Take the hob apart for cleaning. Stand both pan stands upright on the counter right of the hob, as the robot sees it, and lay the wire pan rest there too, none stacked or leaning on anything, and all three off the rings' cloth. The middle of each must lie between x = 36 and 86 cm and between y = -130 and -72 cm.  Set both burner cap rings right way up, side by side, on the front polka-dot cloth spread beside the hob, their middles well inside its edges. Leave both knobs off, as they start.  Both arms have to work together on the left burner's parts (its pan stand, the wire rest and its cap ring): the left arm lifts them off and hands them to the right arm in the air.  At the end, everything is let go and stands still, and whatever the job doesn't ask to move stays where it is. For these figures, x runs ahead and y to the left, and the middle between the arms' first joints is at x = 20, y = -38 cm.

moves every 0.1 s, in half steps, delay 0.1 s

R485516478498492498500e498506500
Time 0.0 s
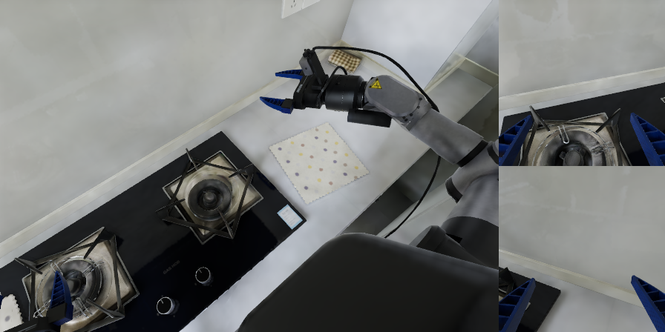C560 R513637397413527542543500590102e613613313 L394642267463528589592495540102e463664180

R449554416495472489500e492520501
R409598331493448481500e486536500
R391622260493428477500e478550501
R403622216495414475500e470556500
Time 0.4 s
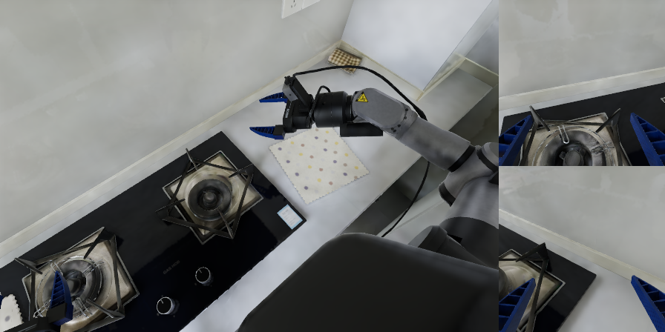C560 R499655367409540511512500599102e610618313 L394642267463528589592495540102e463664180

R433602208499412478500e465556501
R463574232502418484500e465550501
R488550288504432488500e470540500
R498526372503458494500e478524501
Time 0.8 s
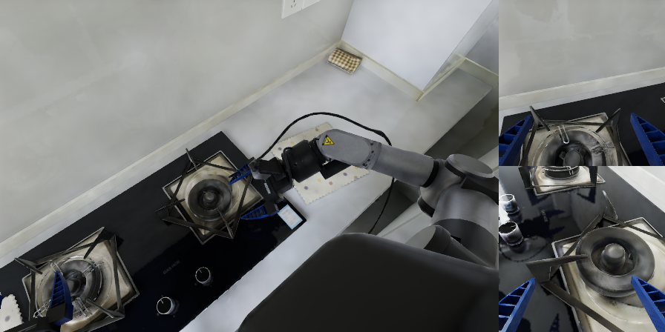C560 R491673311425553460453501588102e605628313 L394642267463528589592495540102e463664180

R497506449502484500500e492510501
R499500490
hold
hold
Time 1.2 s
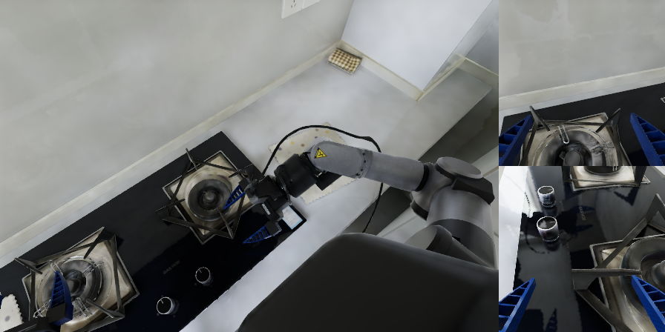C560 R491673308427553457450500586102e603629313 L394642267463528589592495540102e463664180

hold
R506496501500500500460
R512490504500500500460
R506506501500500498460
R498524498500500498476
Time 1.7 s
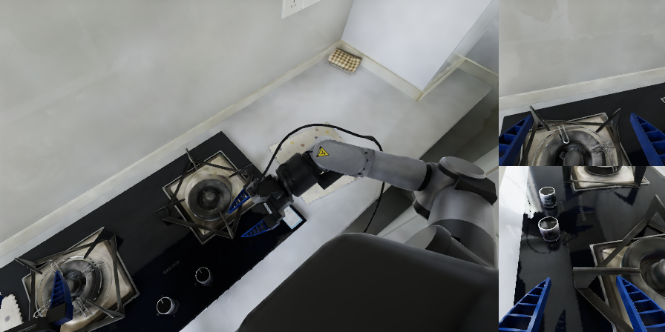C560 R492673308427553458450500586057e603630312 L394642267463528589592495540102e463664180

R489534492498500500489
R485536492
R481532489
R481526489
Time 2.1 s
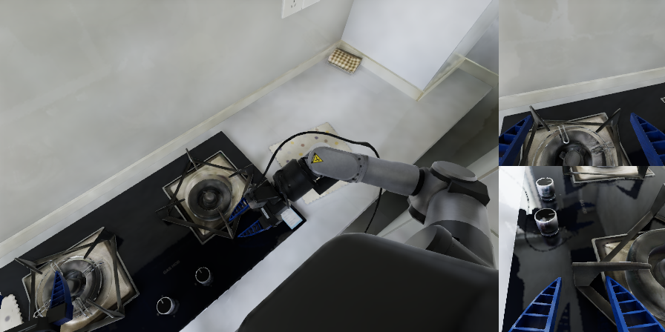C560 R489680306427553457450500586047e601633312 L394642267463528589592495540102e463664180

R481520489
R481518489
R489510494
R489508494
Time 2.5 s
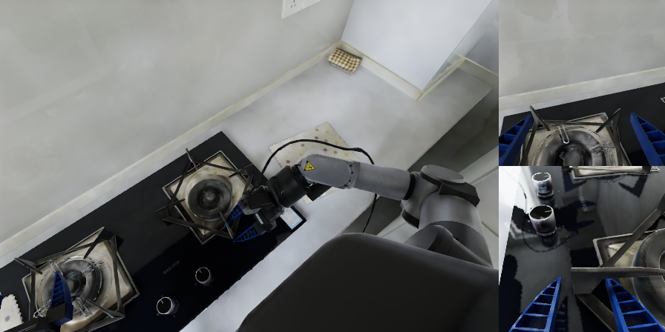C560 R486683304427553457450501586047e599636311 L394642267463528589592495540102e463664180

R487508494
R489506492
R491506495
R489508494
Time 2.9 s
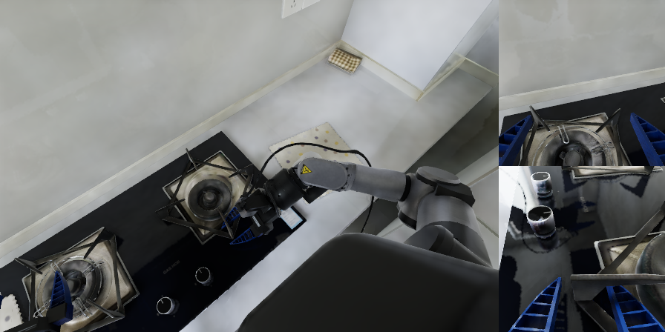C560 R484685303427553457450501586047e597637311 L394642267463528589592495540102e463664180

R490506497
R492504497
R490506497
R493504495
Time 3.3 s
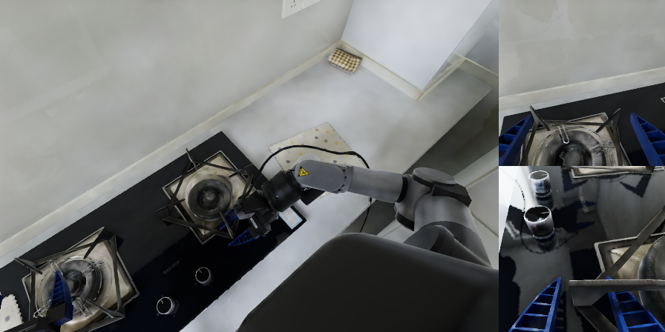C560 R483686303427553457450501586047e596638311 L394642267463528589592495540102e463664180

R496502497
hold
hold
R498500500500500500460 L500500500500500500460
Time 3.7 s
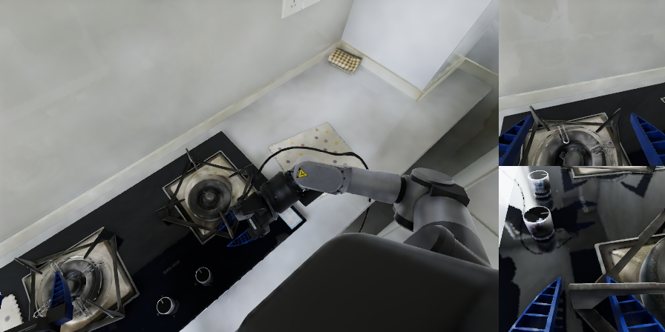C560 R483686302427553457450501586047e596638311 L394642267463528589592495540102e463664180

R498500500500500500460 L500500500500500500460
R500500500500500500467 L500500500500500500460
R500500500500500500473 L500500500500500500477
R500500500500500500473 L500500500500500500489
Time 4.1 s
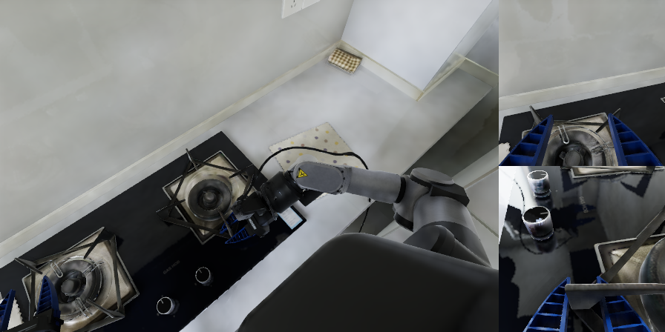C560 R483686302427553457450501586028e596638311 L394642267463528589592495540048e463664180

R500500500500500500473
hold
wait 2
R500494498
R501490496
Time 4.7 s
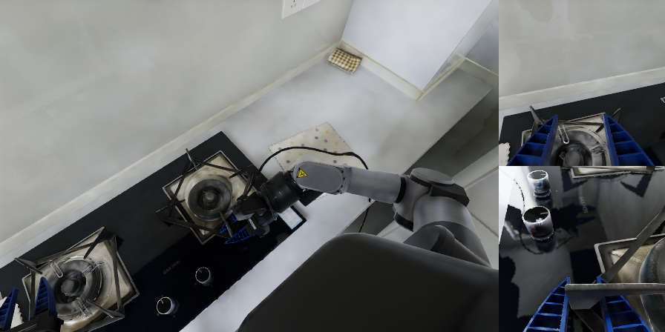C560 R483686302427553457450501587028e596638311 L394642267463528589592495540047e462664178

R503482494 Le492490471
R503476492 Le491488464
R503462492 L502508498
R501452492
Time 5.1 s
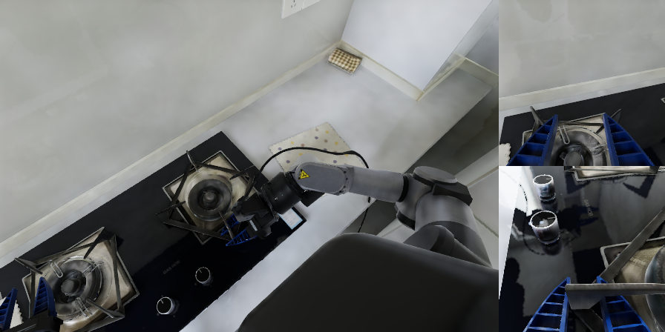C560 R484682300428554456450503586028e598635312 L394642267463528589592496540047e462663176

R499438496
R498428498
R503422508503502505490 L502502498500502500500e494490473
R508422515503506505490 L505506495498504500500e492488471
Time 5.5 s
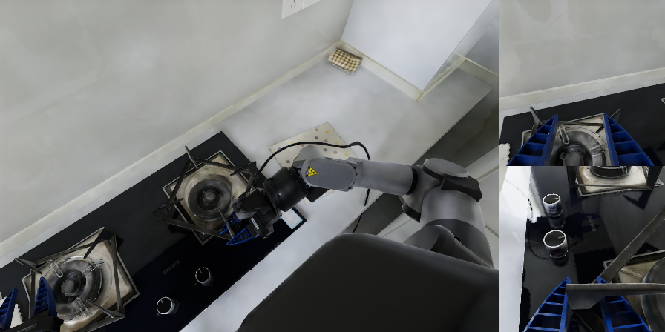C560 R485669299427553458451503587028e602629313 L394642267464527589592495539047e461663174

R525450536504520503490 L507512493496508499500
R537476550504532503490 L509510493496510501500
R548496557502536500490 L508510489496510501500
R549496555502536500490 L510512487496512501500
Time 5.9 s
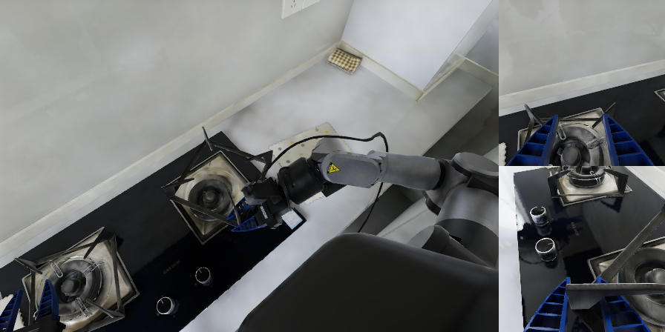C560 R492664309419553475472502596028e612621309 L397644265471530591595497531047e460661170

R546498557504536501490 L514518484494514501500
R546498557504536501490 L517522482492518499500
R546498557502536500490 L519526478492522501500
R546498557502534498490 L520528475492524501500
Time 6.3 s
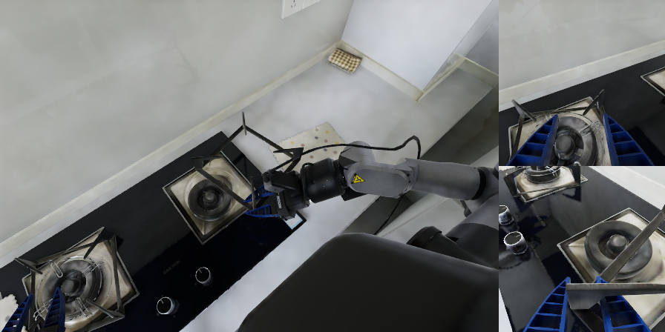C560 R500665319415553495495502600028e622616301 L400648263482534593598499519047e458658166

R544498557502534498490 L522530475490524501500
R542496557504534501490 L521530477490524501500e480468459
R542494557504534503490 L521530477492524501500e478464456
R542494559504534503490 L521536477490524501500
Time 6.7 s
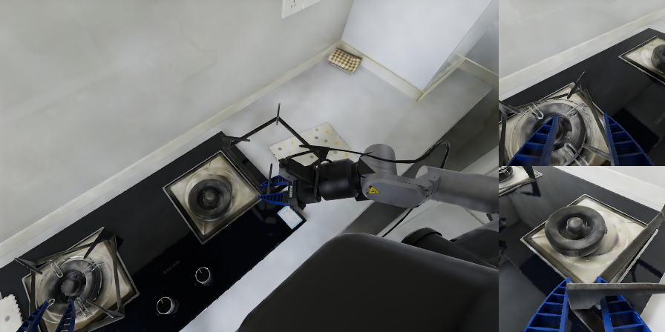C560 R511666332418554519524502597028e627615291 L406655257501540592600501498047e455653160

R542494561504532501490 L521532479490522499500
R542494559504532501490 L521528483492520499500
R542494559504532503490 L516524484494518501500e480464469
R540494558504532503490 L516522486494516501500e477456464
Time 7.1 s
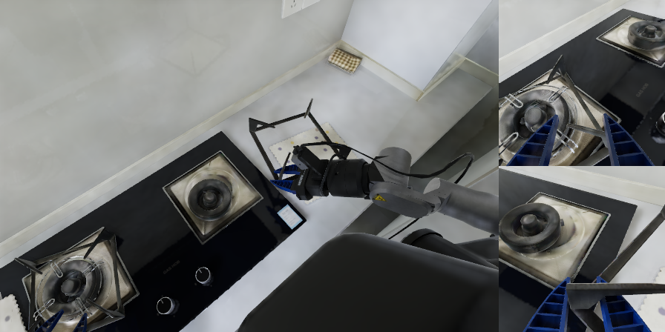C560 R521667344425555538546502589028e628622282 L410660254514545588599502483047e451649156

R542494559504530501490 L514526484492514499500
R540490558504530501490 L514524488494514499500
R544490561506530501490 L512520490494512501500e482470483
R542490561506528503490 L509514493496512501500e478464481
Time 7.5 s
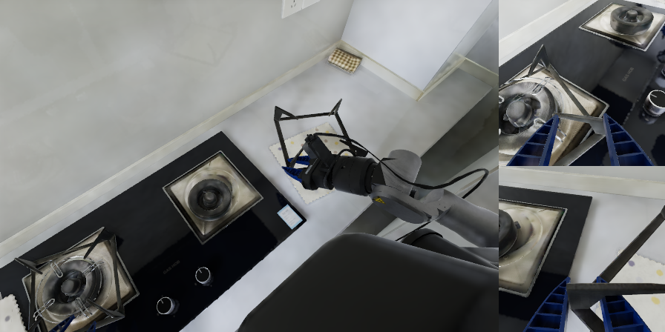C560 R529668354435555552563501578028e626629276 L413664252522548585597502474047e449644153

R544492561504528501490 L510518489494510499500
R546492559504528501490 L510518489496508499500
R546490559506528501490 L509514491496508499500
R548492559504528501490 L507512493496508499500e482470487
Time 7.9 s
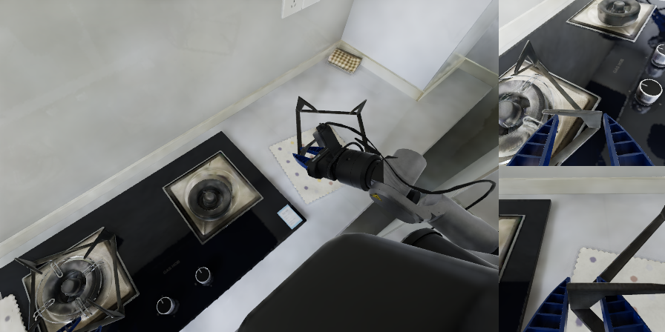C560 R539669365447555565578501563028e623635273 L415668249528551582595501468047e446640151

R548492557504526501490 L505510497498508500500e480464485
R550490558506526501490 L505516493496506499500
R551492556504526501490 L505514493496504499500
R551492556504526501490 L505510493496504499500
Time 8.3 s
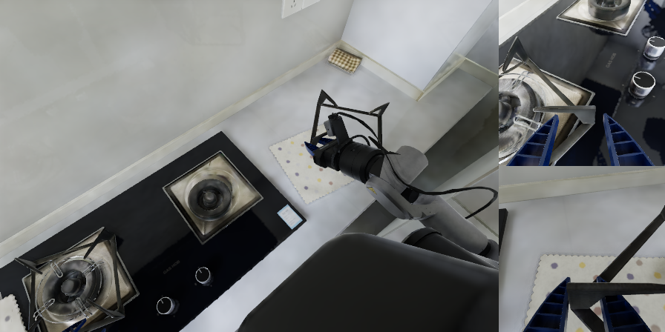C560 R550670376462555574589501545028e618642274 L417670248532552579593500462047e443636150

R553490556504526499490 L505508495496504499500e487476492
R553492554504526499490 L503508496498506500500e485472492
R553490554504524499490 L501508494
R555492552504524501490 L498504498
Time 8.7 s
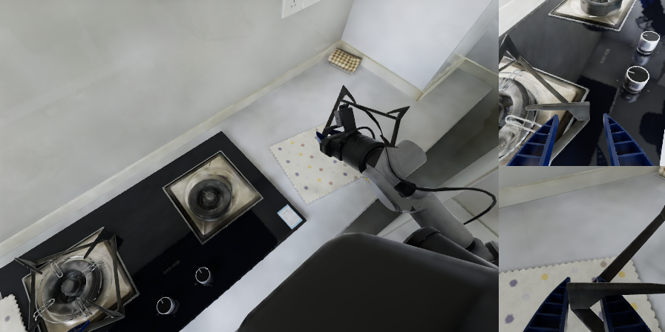C560 R560671385475555579595501530028e614645276 L418671248535553577591500459047e442634149

R557490553504524499490
R556492548504522499490
R550490546504520499490 Le495480491
R547490541504520501490 Le493478491
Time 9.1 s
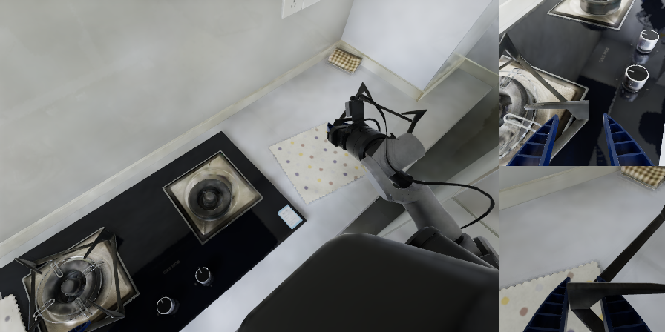C560 R572672394490555583599501512028e610648280 L418671248535553578591500459047e441633149

R541488536504516501490 L500504498
R538490532504514499490
R536490529504514499490
R533488527504512499490
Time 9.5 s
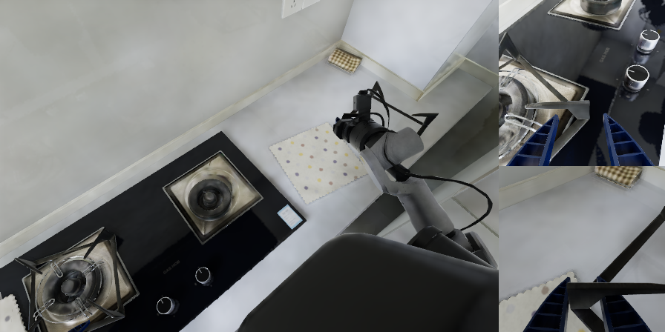C560 R578672399497555584600501503028e608649283 L417671248535553577591500459047e440631149

R529488522502510498490
R527488522502510498490
R518484517504506499490
R516484516505504497490 Le497488493
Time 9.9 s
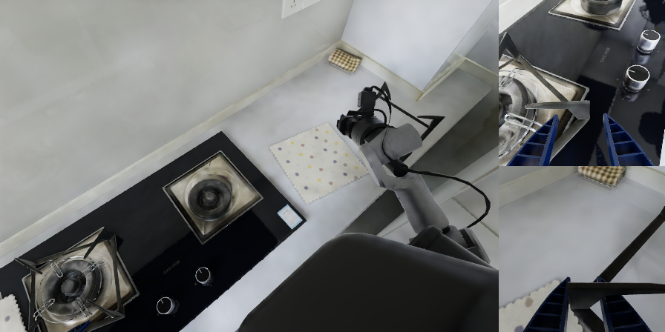C560 R583673402503555583600501496028e606649285 L417671248535553578591500459047e440630148

R518486517505504497490 Le497486493
R516484514504504499490
R514484512
R514484514504504499490
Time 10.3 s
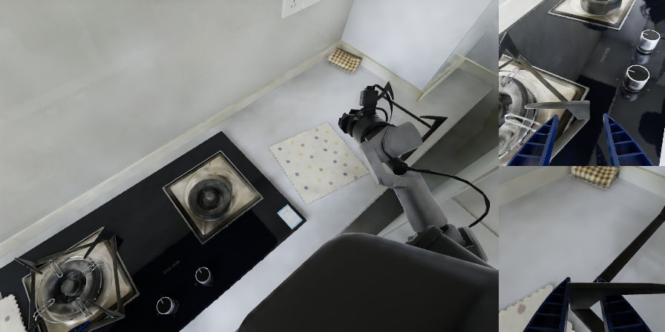C560 R585673403504555583600501494028e605649286 L418671248535553577591500459047e440629148

R514484514505504497490
R512484514505504497490e509490509
R514486512e511488510
R513486510
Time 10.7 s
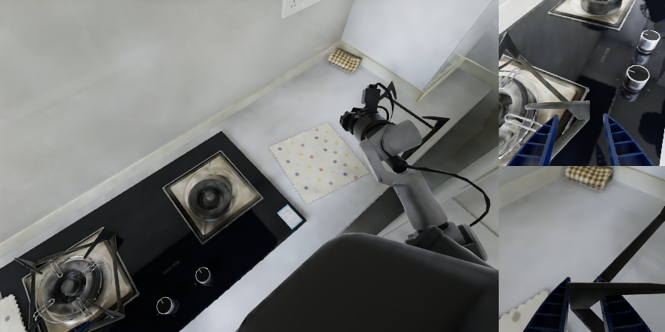C560 R587673405507555584600501491028e606649287 L418671248535553577591500459047e440629148

R509488507
R505486507
R505486507
R505486507
R503486507
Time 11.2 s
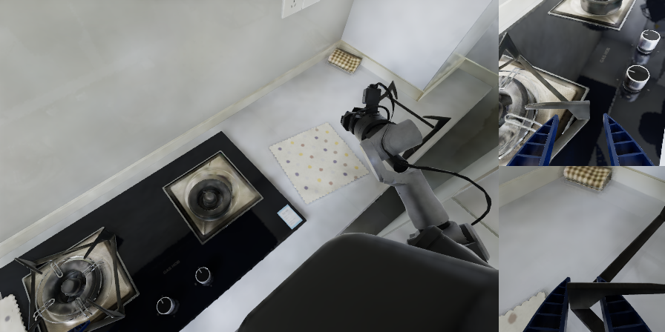C560 R588673405507554584600501491028e606648287 L418671248535553577591500459047e440629148

R503488505
R502492502
R500494502
hold
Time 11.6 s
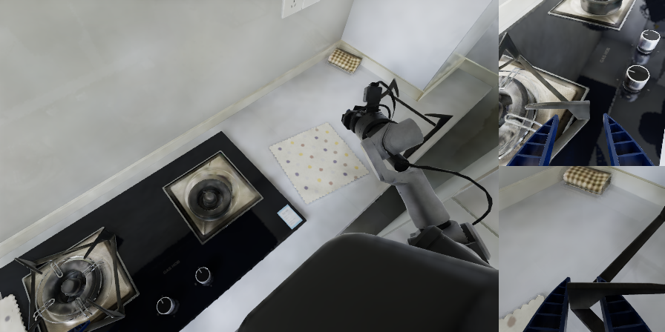C560 R588672406507554584600500491028e606648287 L418671248535553577591500459047e440629148

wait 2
R500506500 L502508502
R500514500500500498490 L501514504
R502528498501500496490 L503524510
R501538496 L502528516
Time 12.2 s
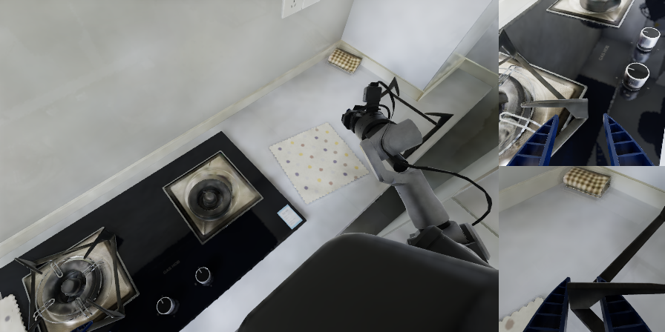C560 R588673406508552585600498492028e606649286 L418675248535553577591499459047e440631149

R501542494499500496490 L503530521
R501544494 L503530523
R501542496 L505526523
R501540496 L507522525
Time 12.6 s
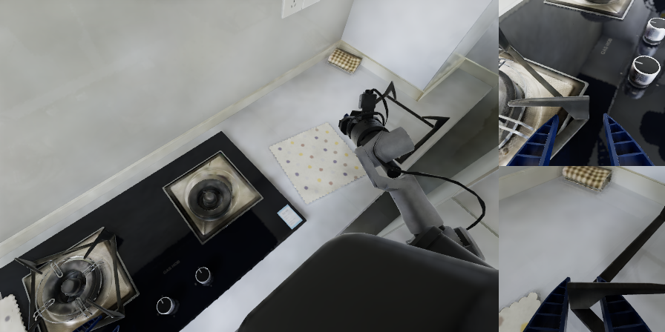C560 R588680406509551585600496492028e604650285 L419681251535553577591499459047e440634151

R501534496 L507516525
R499532496 L505512525
R499522496 L502506516
R498520498 L502504516
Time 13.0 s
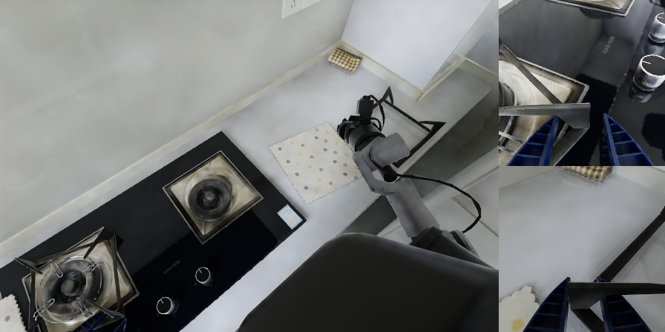C560 R588685406509552585600496492028e603652283 L421685255535553577591499459047e440636153

R498518498 L502504516
R498518498 L502502514
R498516498 L500502514
R498516498 L502502516
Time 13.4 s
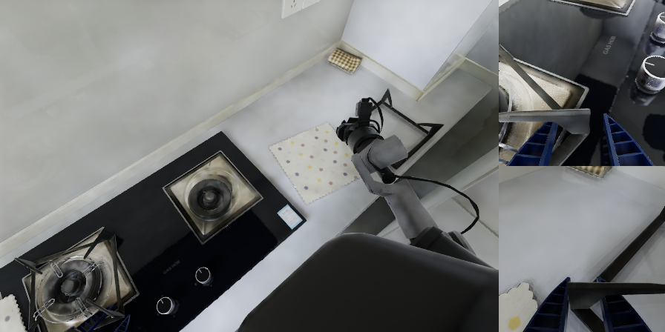C560 R589687406509552585600496492028e602652283 L422686256535553577591499459046e440637154

R496516497 L502502514
R496516497 L502502514
R496518497 L502502516
R498514498 L500498514
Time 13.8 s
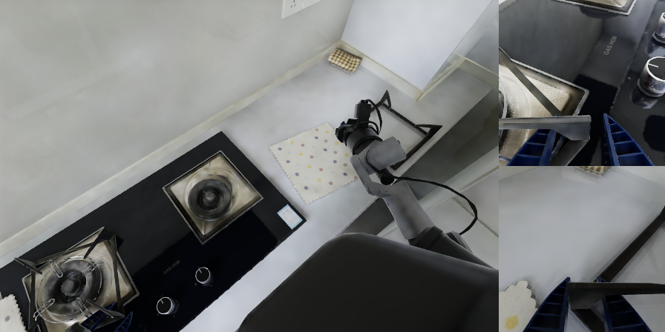C560 R589689406509552585600496492028e602653283 L423687258535553577591499459046e440638155

R498510498 L499496510
R498506498e491508495 L497496508
R498506498e491508495 L497496506
R498504498 L497496506
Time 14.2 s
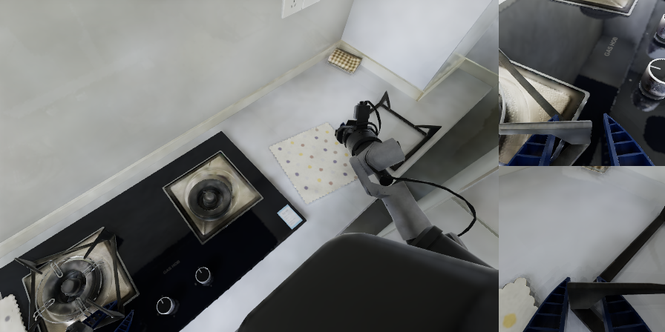C560 R588689406509552585600496492028e601653282 L423687259535553577591499459046e440638155

R498504498 L499498504
R498504498
R498504498
hold
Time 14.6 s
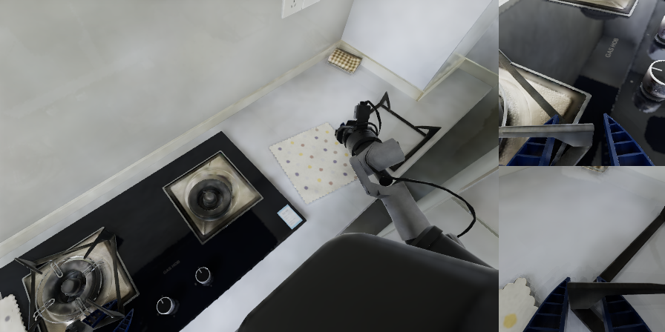C560 R588690406509552585600496492028e601654282 L422687259535553577591500459046e440638155

hold
hold
hold
R500500500500500500518 L500500500500502500460
R500500500500500500518 L500500500500502500460
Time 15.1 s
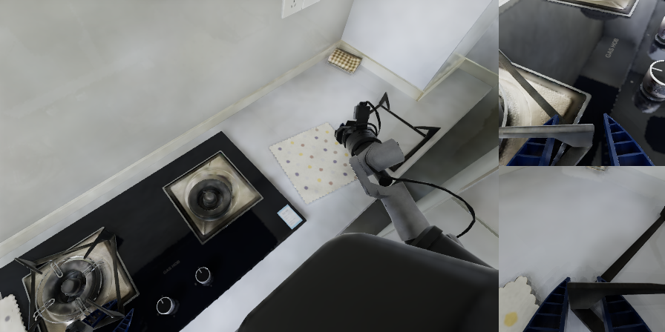C560 R588690406509552585600496492030e600654282 L422687259535553577591500459033e440638155

R500500500500500500515 L500500500500500500468
R500504498 L500500500500500500473
R500504498 L500500500500500500473
R500504498 L500500498500500500473
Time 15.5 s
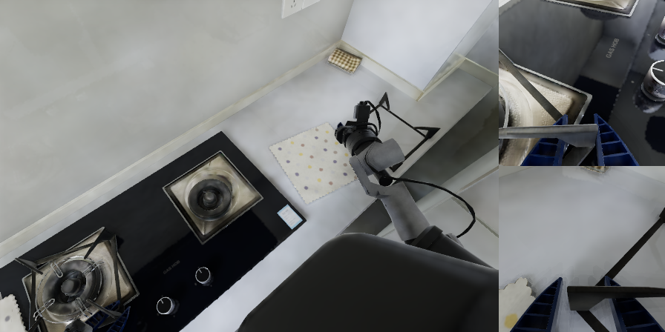C560 R588689406509552585600496492045e600654282 L422687259535553577591500459027e439638156

hold
R499500494
R499498490
R498492486 L502494498
R499490480 L502490498
R498484473 L500482500
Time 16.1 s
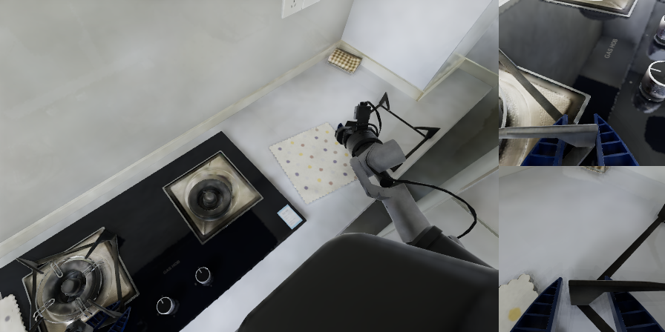C560 R588687403509552585600496492045e602654279 L423686259535553577591499459027e439638155

R499482467 L498476500
R497466465500492500500e519496468 L500468500
R497452465500484502500e536482471 L502462498
R501438476500476502500 L500448500
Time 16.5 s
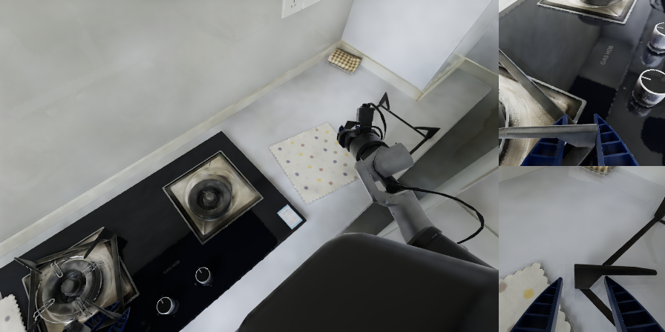C560 R586681397503552585600497498045e607651276 L424681259536553577591499459027e439635153

R504430484500468498500 L498438500
R504428488503466496500 L499434504
R500432484500466498500 L503434507
R483444479498470498500 L517448521
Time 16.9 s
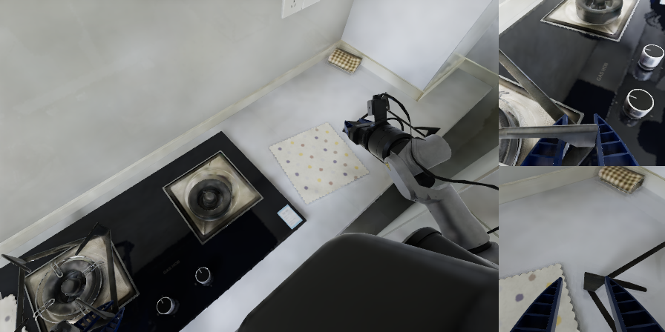C560 R583667393479553582597499526045e621637274 L426668260535553577591498459027e437630151

R471452480501474496500 L532462533502502502490
R451468475500478498500 L545480539e492508513
R445478474500482498500 L546488545e491514519
R437484473500484500500e497504504 L548490549
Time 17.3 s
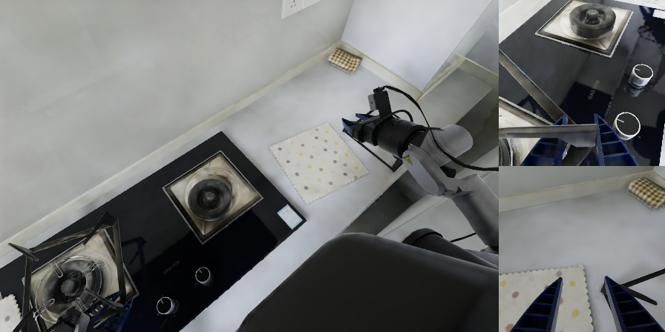C560 R574660388467553578592497540045e626630274 L435666266536554576591498459027e435630153

R437486475500484500500e495508507 L548490549504504503490
R433484474500484502500 L550490547503504505490
R433486474500484502500 L548490547503504505490
R433486474500484500500 L550490547504504503490
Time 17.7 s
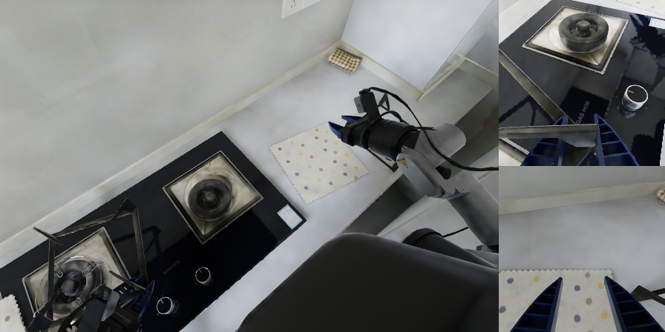C560 R562658383460553575587498548045e626630276 L445666274537554575590498457027e433631157

R433486472500484500500 L548488549
R433484474500482500500 L550488549504504503490
R433484474500484502500 L550486549506504503490e493534550
R433484474500484500500 L549486551506504503490e499538552
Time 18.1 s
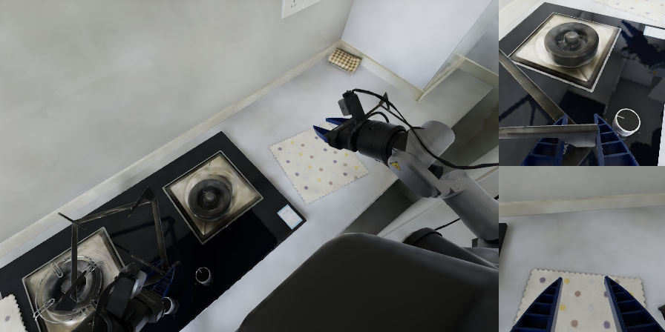C560 R550655378452553569582499558045e625630280 L454666282538554575590498456027e430635165

R433486472500482500500 L552488550504504503490
R433486474500482500500 L552488550504504503490
R435486475500484500500 L552486550506504503490
R433486474500484500500e483508532 L552486550506502503490
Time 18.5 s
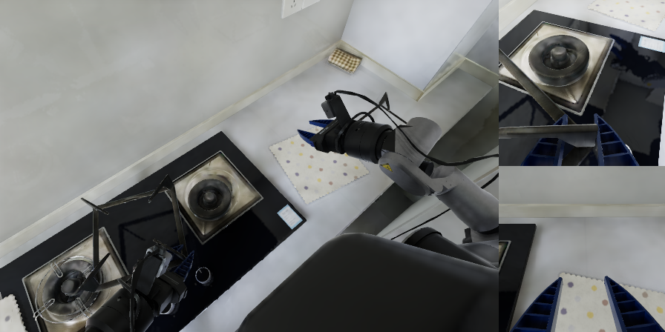C560 R535653372443554562574499568045e623630286 L466666292539554574589498454027e431643177

R433486474500484500500e481510534 L552486548506502503490
R431484474500484502500 L554486548506504503490
R433484472502484502500 L553486550504504503490
R433486472500482500500 L552486550
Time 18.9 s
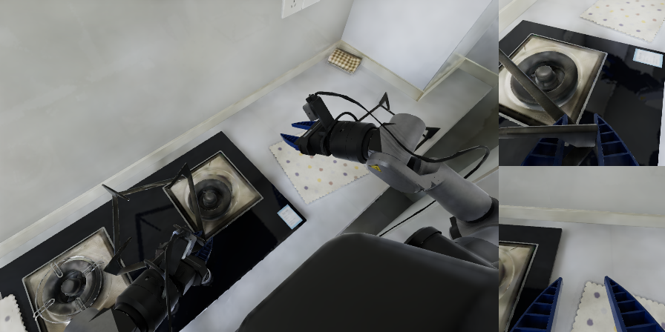C560 R522650367436554556566500575045e619630294 L477665300540555573588498453027e433648189

R433486474500482500500 L550486549506504501490
R437486477500484500500 L546488547506504501490
R441490475500486500500 L542490542e526520556
R446490480500488500500 L539488540e527518552
